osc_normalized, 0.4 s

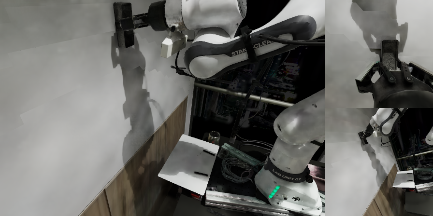R 585 104 630, 98 -3 -21, 3 100 -1, 51. Camera 192 615 717, 38 -75 -54, -89 -45 0

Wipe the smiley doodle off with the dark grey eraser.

[-0.009, -0.193, -0.002, -0.005, -0.006, 0.003, 0.75]
